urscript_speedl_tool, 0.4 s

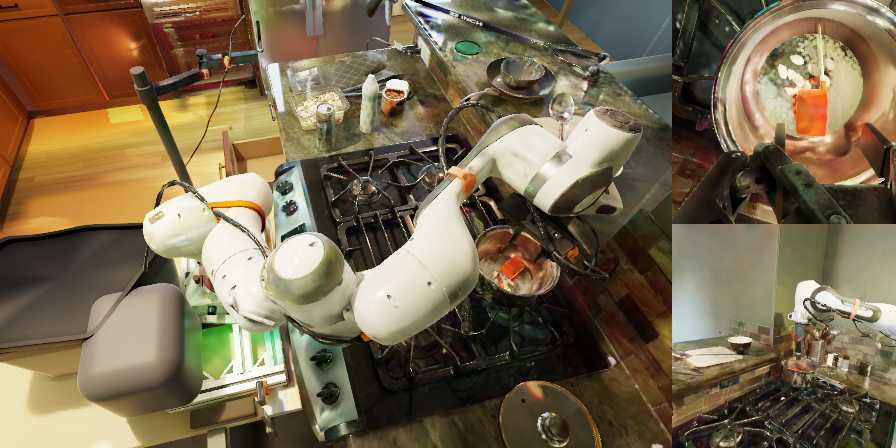R 402 713 462, 0 100 0, -59 -1 81, 58. Camera 1105, 0 80 60, 100 0 0

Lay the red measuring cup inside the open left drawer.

speedl(in_tool([0.009, 0.003, 0.115, 0.00, 0.00, 0.00]), a=5)
rq_move(85)
